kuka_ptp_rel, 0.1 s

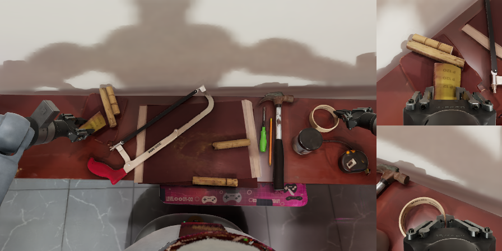R joints -58 23 12 83 43 -32 -29, 494 -453 39, 50 26 -83, 44 -90 -1, 4. L joints 71 -31 -27 -98 -18 37 46, 419 354 27, 36 -34 -87, -70 -71 -1, 41. Camera 109 20 993, 32 1 -95, 4 -100 0

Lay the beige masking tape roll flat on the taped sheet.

R: PTP_REL {A1 -1.02, A2 -2.41, A3 2.43, A4 3.27, A5 2.57, A6 -2.58, A7 0.60}
R: GRIP(0.0)
L: PTP_REL {A1 0.90, A2 1.97, A3 -1.86, A4 2.41, A5 -0.76, A6 -2.22, A7 2.03}
L: GRIP(0.0)
